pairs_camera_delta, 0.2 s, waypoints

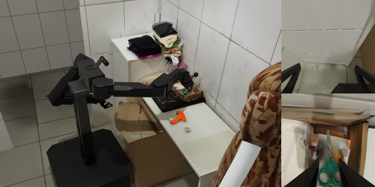R 370 -34 2102, 33 67 66, 45 51 -74, 35. L -279 74 2446, 72 17 67, 45 62 -64, 100. Base. Camera 1239, 0 -83 -56

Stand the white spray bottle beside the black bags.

R: position x=-9 y=-28 z=-17 rotation rx=+2.4 ry=+0.1 rz=-3.4 grip=+11 | L: position x=+0 y=+0 z=+0
